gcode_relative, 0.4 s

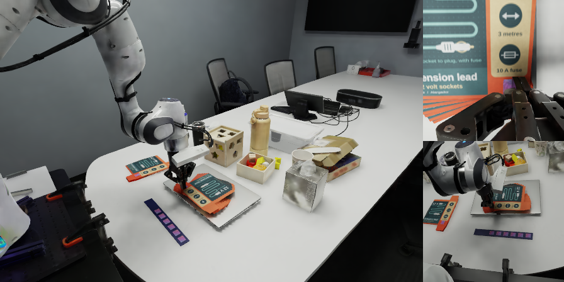R 537 23 51, 4 -7 -100, -100 4 -4, 4. Camera 123 -661 629, 57 69 -44, 77 -64 -2

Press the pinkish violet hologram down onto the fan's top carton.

G91 G1 X-1.1 Y-0.1 Z9.5 A0.0 B0.0 C0.0 S3.9
